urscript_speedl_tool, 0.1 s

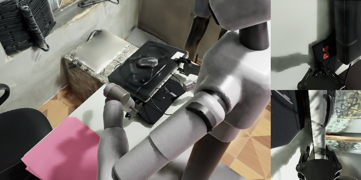R 202 940 909, -77 24 60, -19 -97 15, 46. L 10 971 645, 30 90 32, 62 -43 66, 9. Camera 1002, 0 78 62, 100 0 0

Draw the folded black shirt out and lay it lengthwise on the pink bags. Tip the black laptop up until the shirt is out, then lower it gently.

speedl(in_tool([0.000, -0.007, 0.002, 0.00, 0.00, 0.00]), a=5) # right
rq_move(149) # right
speedl(in_tool([0.009, 0.007, -0.012, -0.01, 0.05, 0.00]), a=5) # left
rq_move(255) # left
